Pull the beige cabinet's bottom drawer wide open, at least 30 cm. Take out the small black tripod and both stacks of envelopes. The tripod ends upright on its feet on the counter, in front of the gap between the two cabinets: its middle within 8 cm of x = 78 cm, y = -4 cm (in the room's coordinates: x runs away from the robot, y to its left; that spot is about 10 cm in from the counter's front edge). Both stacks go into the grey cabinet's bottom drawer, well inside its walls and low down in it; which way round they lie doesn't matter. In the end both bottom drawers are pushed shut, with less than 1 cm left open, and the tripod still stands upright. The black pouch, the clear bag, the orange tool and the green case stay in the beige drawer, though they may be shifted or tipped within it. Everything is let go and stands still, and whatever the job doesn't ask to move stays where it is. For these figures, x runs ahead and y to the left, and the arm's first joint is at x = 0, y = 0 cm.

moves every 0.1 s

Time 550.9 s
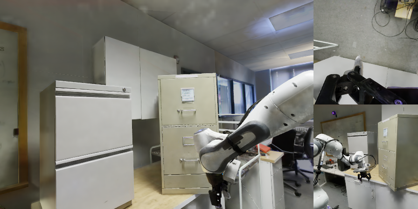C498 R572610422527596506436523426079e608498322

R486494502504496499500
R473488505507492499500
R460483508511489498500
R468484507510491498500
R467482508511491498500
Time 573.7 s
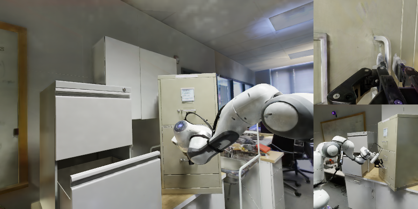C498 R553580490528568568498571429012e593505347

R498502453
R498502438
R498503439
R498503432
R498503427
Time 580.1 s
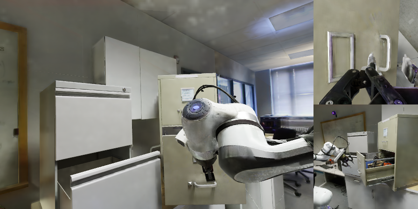C498 R548561399527569567498570429040e633506294

R503474501498512509500
R503463503497518513506
R502457505497521515506
R501457507497523516508
R500458508497524516500
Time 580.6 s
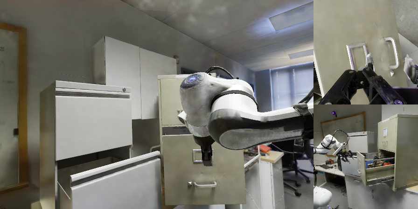C498 R549547398529576559473565429048e630505294

R500459508496524516505
R500459508496524516500
R500458508496524516506
R500458508496525516500
R500458510496525516506
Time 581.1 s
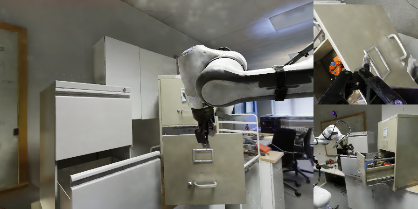C498 R551531398528584547444553437056e623502298

R500458511496525515500
R499462520496525515500
R498466528496525515500
R498473539496524515500
R498479547496523515500
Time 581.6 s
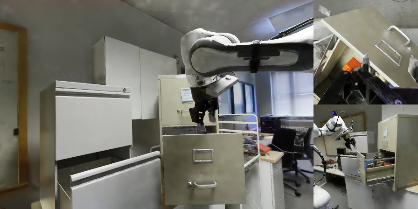C498 R551518405522591535421538452058e615500306

R498486542497519511500
R498488544497519511500
R498489545497519511500
R498489542498518510500
R499492546498518510500
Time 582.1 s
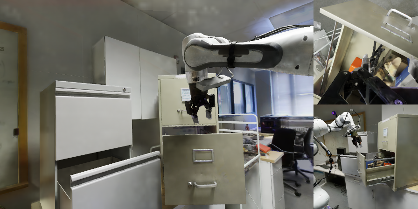C498 R551515418516595528410526466058e608498317

R499494548497519511500
R499496545497518510500
R501502547497518510500
R501508549498518510500
R501511549498518510500
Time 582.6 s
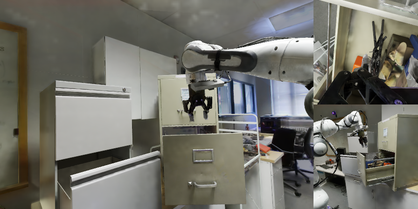C498 R551516435509597521402512484058e601499331

R501517549499517510500
R500521550499516510500
R500523547500515509500
R500518538501512507500
R500518529501510504500
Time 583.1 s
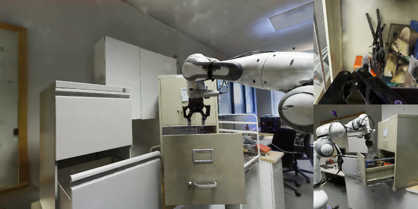C498 R551524449502599516400503497058e598502340

R500517521502507503500
R500517516502506503500
R501517514502506502500
R503517511502505502500
R504515510502505502500
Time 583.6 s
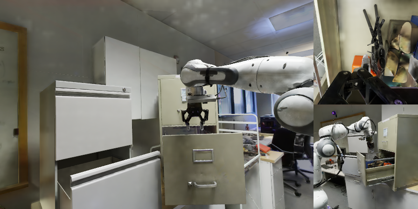C498 R550529453502599516400502499058e597502342

R504514509502505502500
R505513508502505502500
R505513507502505502500
R505512507502505502500
R505509505502505502500
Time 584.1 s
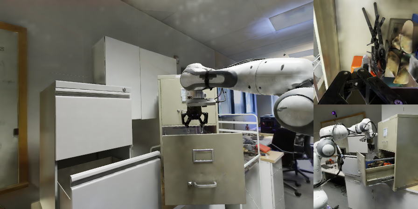C498 R550533455501599516400501500058e597502342

R505506504502505502500
R505504503502504501500
R505503503502504501500
R505503503502504501500
R505503503502504501500
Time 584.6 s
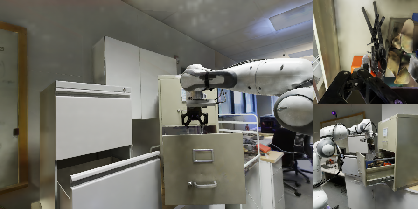C498 R550534455501599516400501501058e597502342

R505503502502503501500
R505501500
R503500498
R502499498
hold
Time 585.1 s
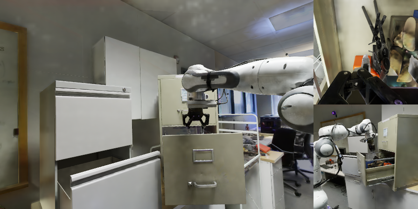C498 R551534455500598518400500504058e599502341

hold
hold
R499501502
hold
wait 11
R498505505507500500500
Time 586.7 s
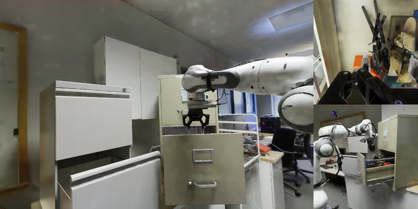C498 R551534456500598518400499504058e599501340

R497512510514500499500
R498522511518500498500
R501530506519500498500
R504535499513500498500
R507538494508500499500
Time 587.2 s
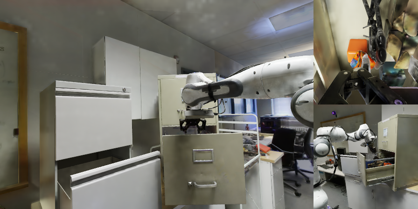C498 R548542464500593537400499502058e601500335

R509534490504501499500
R509529490
R509518490501501499460
R509510490501501499460
R508504491501501499460
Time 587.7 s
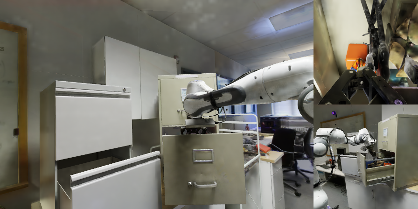C498 R548550464500592538400499502043e603499332

R508501492501501499460
R508501493501501499462
R508502494501501499468
R507502494501501499468
R506502495501501499468
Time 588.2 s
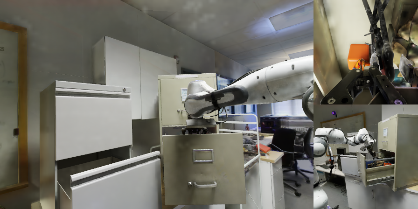C498 R549550462501592539400500503032e603499330

R504502496
R502502498
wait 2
R499495501
R499489501
R500470499
